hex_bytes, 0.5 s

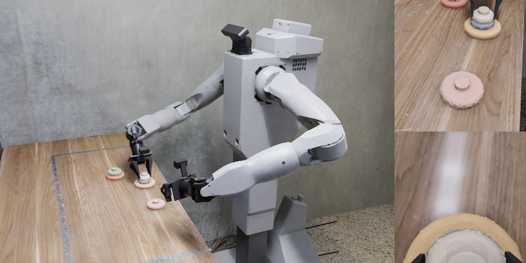R -236 855 1771, 29 74 -60, -90 0 -43, 49. L -89 746 1450, -54 34 77, 82 0 57, 89. Base. Camera 903, 0 34 94, 100 0 0

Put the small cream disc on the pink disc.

8B37EC7878117D783FF13800800800800800800007800800800
